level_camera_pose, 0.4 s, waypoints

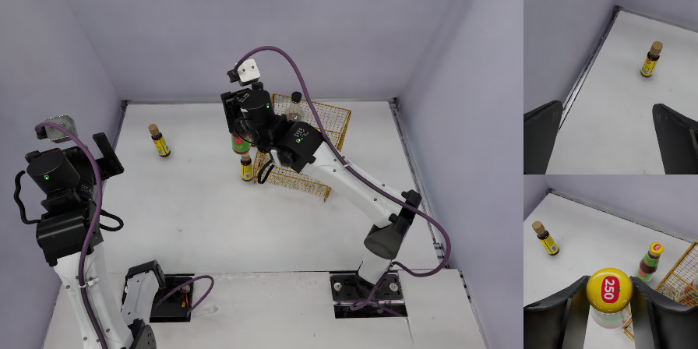R -60 557 520, -41 24 88, 91 0 42, 34. L -395 573 385, -36 27 89, 93 0 38, 84. Camera 950, 0 86 51, 100 0 0
R485639380459524588591500542034 L401643346464527589593500538084

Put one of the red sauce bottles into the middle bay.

R505643385486528595599497515000 L401643346464527589593501538084
